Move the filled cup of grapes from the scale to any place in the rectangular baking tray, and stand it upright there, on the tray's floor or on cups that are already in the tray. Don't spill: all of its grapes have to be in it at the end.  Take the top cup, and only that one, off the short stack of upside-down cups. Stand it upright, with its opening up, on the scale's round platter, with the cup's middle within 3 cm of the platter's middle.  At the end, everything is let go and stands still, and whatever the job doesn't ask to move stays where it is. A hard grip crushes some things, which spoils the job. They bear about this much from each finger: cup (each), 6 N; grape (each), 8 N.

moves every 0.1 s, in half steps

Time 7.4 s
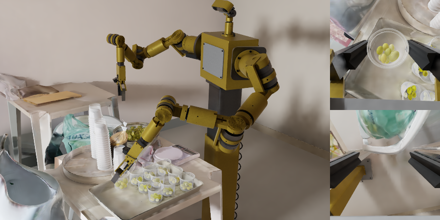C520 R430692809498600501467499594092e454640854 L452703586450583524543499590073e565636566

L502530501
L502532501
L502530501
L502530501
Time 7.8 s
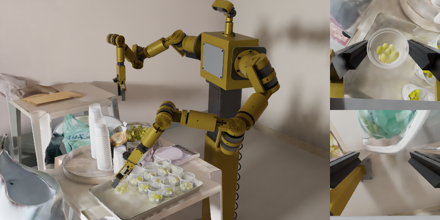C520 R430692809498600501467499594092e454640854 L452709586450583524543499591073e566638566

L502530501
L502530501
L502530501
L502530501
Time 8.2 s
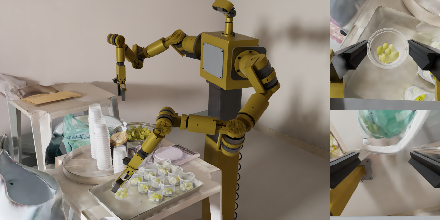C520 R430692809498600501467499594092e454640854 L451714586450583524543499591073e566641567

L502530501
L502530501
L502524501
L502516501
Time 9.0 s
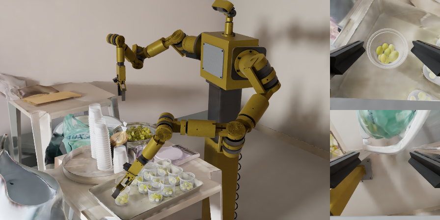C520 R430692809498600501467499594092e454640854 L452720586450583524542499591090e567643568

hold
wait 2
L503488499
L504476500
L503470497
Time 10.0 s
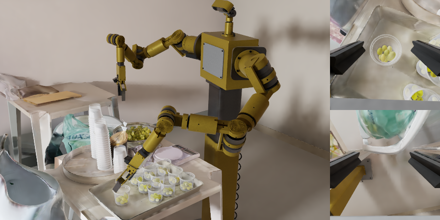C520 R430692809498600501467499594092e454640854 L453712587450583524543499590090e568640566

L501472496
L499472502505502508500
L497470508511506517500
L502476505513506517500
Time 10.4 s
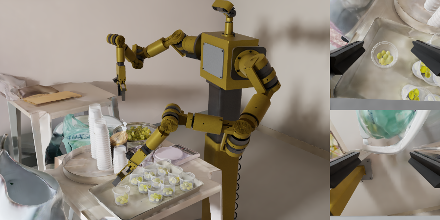C520 R430692809498600501467499594092e454640854 L453705588445577531546498589090e572640564

L502486501508504512500
L503488503508504512500
L499478508513506517500
L502478505513506517500
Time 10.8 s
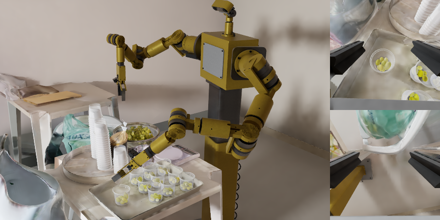C520 R430692809498600501467499594092e454640854 L452701590438567539551497586090e578643562

L503486503509502510500
L503486503509502510500
L499476508511506517500
L499476508513506517500
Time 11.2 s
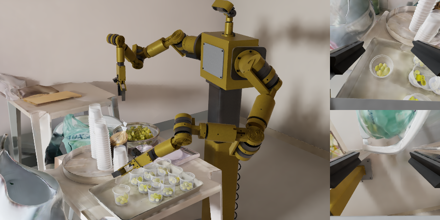C520 R430692809498600501467499594092e454640854 L452696591432557546555497584090e582645562

L500486504511504510500
hold
hold
hold
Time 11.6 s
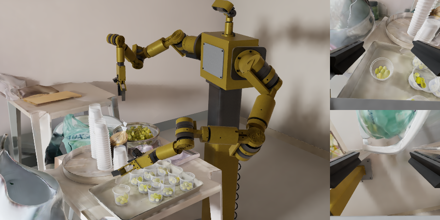C520 R430692809498600501467499594092e454640854 L452694591431553549555496583090e583647563

hold
L496500518501502503500e498508506
L484500560505508510500e490528522
L476504611510516519500e481554546
L472506650518520526500e477576568
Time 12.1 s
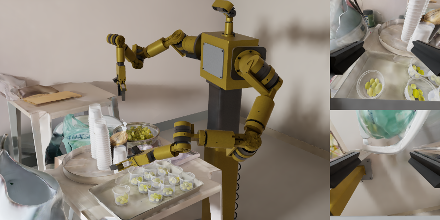C520 R430692809498600501467499594092e454640854 L448694607430543557563499578090e581654569

L476504670524518528500e480588589
L484504671526512527500e488590602
L492504659526508527500e498584608
L503510631525504520500e505570602
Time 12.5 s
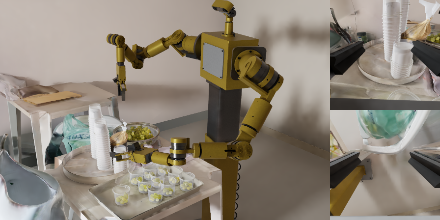C520 R430692809498600501467499594092e454640854 L445694639428518567569501573090e579671588

L504510599520500514500e509552584
L503506561512498507500e508530554
L504504525506500502500e505512521
L502500507
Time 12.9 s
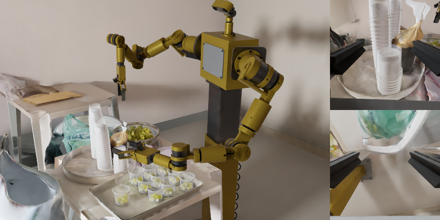C520 R430692809498600501467499594092e454640854 L446696650427509568568499573090e580677599

hold
hold
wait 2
L497510503
L495522507
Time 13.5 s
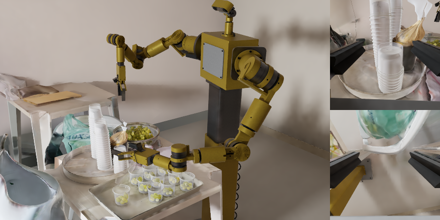C520 R430692809498600501467499594092e454640854 L445697649427509568568500573090e579677599

L493526508
L494526511
L492524510
L492524510
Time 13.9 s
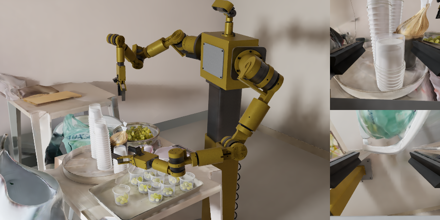C520 R430692809498600501467499594092e454640854 L444703651427509568568500573090e577677602

L492524510
L495524509
L496512505
L493504506501500498494
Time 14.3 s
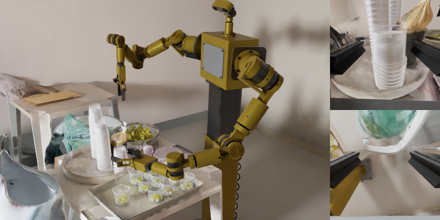C520 R430692809498600501467499594092e454640854 L443707653427509568568499573090e574677604

L490502509500500500494
L493500506500500500480
L497500501500500500484
L500502500500500500491
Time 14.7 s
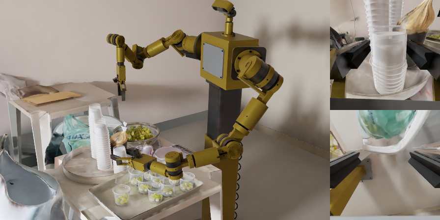C520 R430692809498600501467499594092e454640854 L442707654427509568568499573069e573677604

hold
hold
hold
L500488500
L500476500
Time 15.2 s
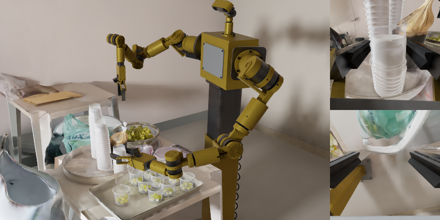C520 R430692809498600501467499594092e454640854 L441705654427508568568499573069e573677604

L502472501
L502474501
L502474501
L503480499
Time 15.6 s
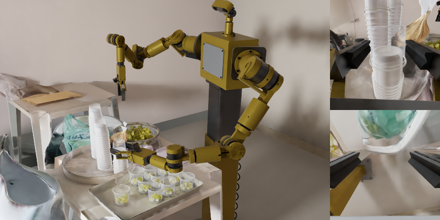C520 R430692809498600501467499594092e454640854 L442699655427508568568499573069e575677603

L501480498
L501476498
L500474500
L500474500
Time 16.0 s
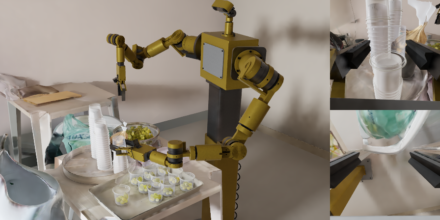C520 R430692809498600501467499594092e454640854 L441694654427508568568499573069e577677601

L500472500
L503478499
L507482494
L513482488
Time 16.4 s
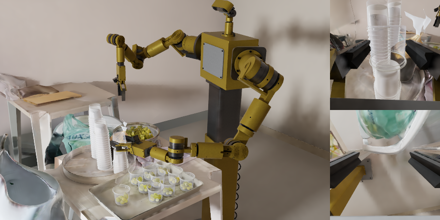C520 R430692809498600501467499594092e454640854 L442689654427508568568499573069e578676599

L514482486
L514482486
L514482486
L514482484
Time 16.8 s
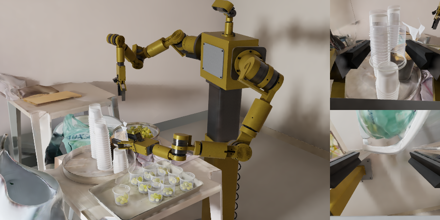C520 R430692809498600501467499594092e454640854 L445684651427508568568499573069e581676596

L514482484
L514482486
L510488491
L504496495
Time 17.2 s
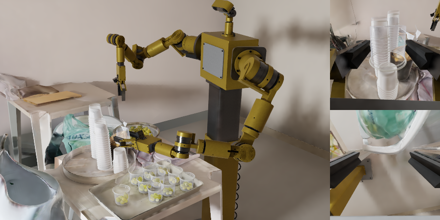C520 R430692809498600501467499594092e454640854 L447681649427509568568499573069e584676593

hold
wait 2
L501502503503500499500e504502501
L507504509508500495500e508504503
L515506516517500489500e516506504
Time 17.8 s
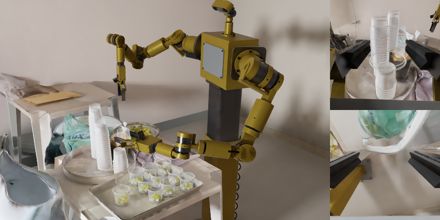C520 R430692809498600501467499594092e454640854 L449682649427508568568494573069e585676593

L523508525526500482500e522508504
L531510533532500476500e528510506
L537514537538500471500e533512508
L542516541547502466500e537512509
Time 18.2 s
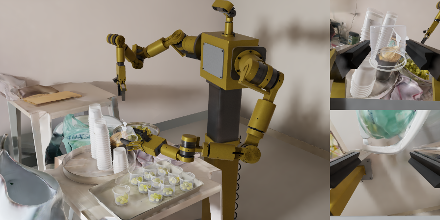C520 R430692809498600501467499594092e454640854 L455683656428503570563461567069e591678594

L547516545552502462500e541512509
L550516544554500458500e547512511
L554518543558502453500e552510510
L556520544563502451500e553508513
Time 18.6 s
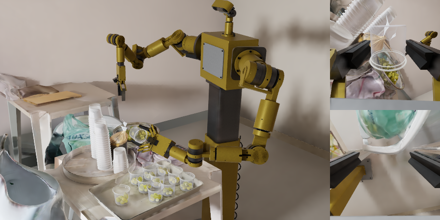C520 R430692809498600501467499594092e454640854 L465685665428495570543418539070e600680596

L558520540566500448500e557508513
L560522539568502444500e559506513
L560524535568502442500e559502513
L555524531568500442500e559500513
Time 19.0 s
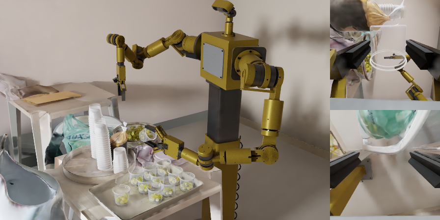C520 R430692809498600501467499594092e454640854 L477689672425490566502401488070e612681599

L557526530568500442500e559498513
L557528525568500442500e559496513
L554530522565500445500e555494514
L551530519562498446500e553492513
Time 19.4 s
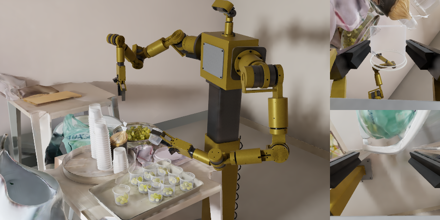C520 R430692809498600501467499594092e454640854 L487694677421491560464427441070e623680602

L549528518559498449500e551490512
L547528517555498454500e545490510
L541528515550498457500e541490509
L538526514544498461500e538490508
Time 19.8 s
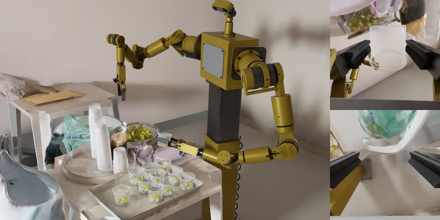C520 R430692809498600501467499594092e454640854 L496699680417495555448473419070e632678604

L533520510537496469500e531490507
L527516508529496474500e526492505
L519514507522498480500e518494504
L511506504512500490500e509496503
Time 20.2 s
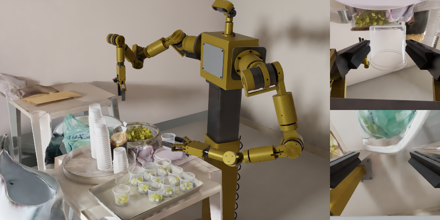C520 R430692809498600501467499594092e454640854 L501702682415499553447499415070e637676605

L506502502e504498501
hold
hold
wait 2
L500512500
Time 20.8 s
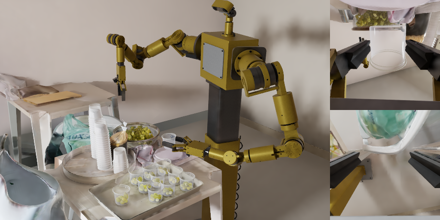C520 R430692809498600501467499594092e454640854 L501703682415499553447501415070e638676605

L500524500
L501530498
L499528497e504510536
L498524499e505510538
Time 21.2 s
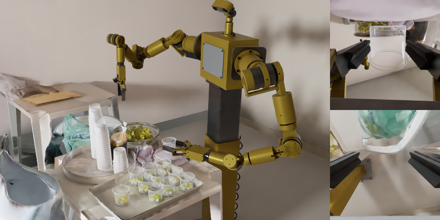C520 R430692809498600501467499594092e454640854 L502708682416499553447501416070e638678609

L496514499
L498512499
L500506500500500500521
L500500500500500500521
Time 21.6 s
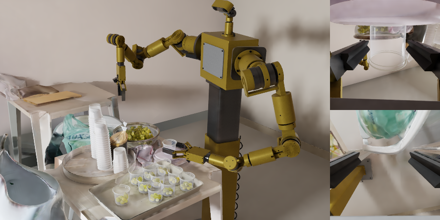C520 R430692809498600501467499594092e454640854 L502711682415499553447501415082e638678612

L500500500499500502515
hold
hold
hold
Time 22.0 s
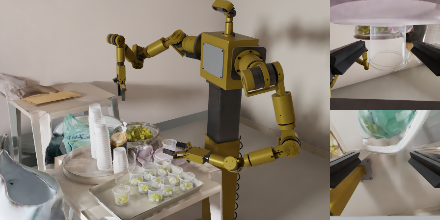C520 R430692809498600501467499594092e454640854 L502711682415499553447501415090e638678612

hold
L506492496
L514482490
L519480490
L519484488
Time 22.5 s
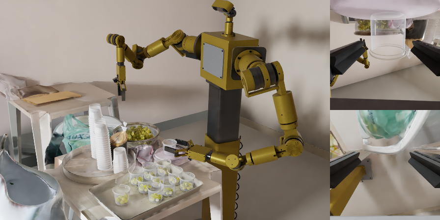C520 R430692809498600501467499594092e454640854 L504706681415498553447500415090e641677611

L519484488
L519484490e527486497
L515488493e521490501
L514488492
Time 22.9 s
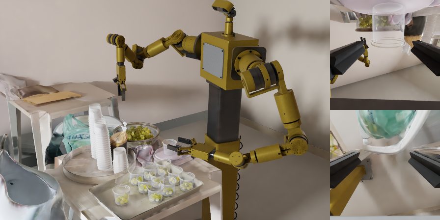C520 R430692809498600501467499594092e454640854 L508703679415498553447500415090e645674609

L517484489
L519482488
L519484488
L519484488
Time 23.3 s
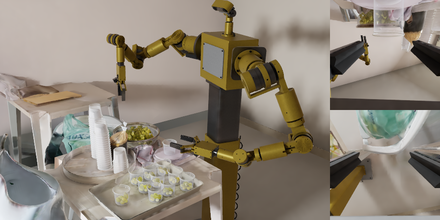C520 R430692809498600501467499594092e454640854 L511699677415498553447500415090e649671607

L519484488
L514488492
L505496498
hold
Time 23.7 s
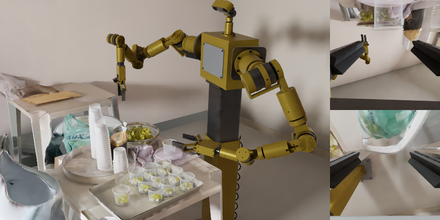C520 R430692809498600501467499594092e454640854 L513697675415498553447500415090e651669605

hold
hold
hold
hold
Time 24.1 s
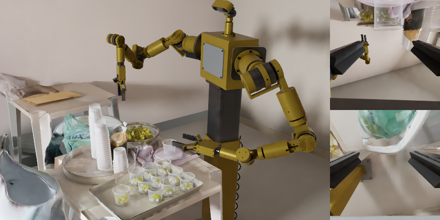C520 R430692809498600501467499594092e454640854 L513697675415498553447500415090e651669605

hold
hold
hold
hold
